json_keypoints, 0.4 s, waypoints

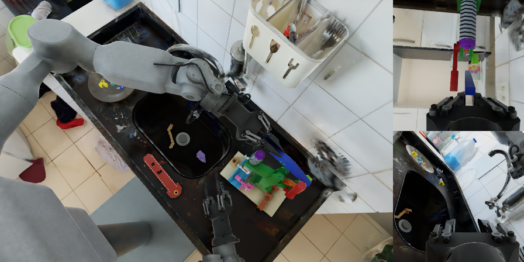R 406 -108 332, 55 81 -18, 59 -23 78, 46. L 551 -189 499, 12 -96 -24, 99 13 -2, 14. Camera 293 -157 1080, 23 25 -94, 73 -68 0
{"right": {"points": [339.6, -205.9, 353.2, 386.8, -100.9, 305.9, 425.6, -116.0, 357.3]}, "left": {"points": [536.9, -73.5, 528.5, 567.8, -186.9, 498.9, 534.2, -191.2, 499.7]}}

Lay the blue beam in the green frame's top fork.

{"right": {"points": [340.4, -205.6, 354.2, 387.1, -100.7, 305.8, 426.9, -116.0, 357.8]}, "left": {"points": [534.8, -90.5, 516.5, 558.7, -204.8, 487.1, 538.9, -207.3, 487.6]}}
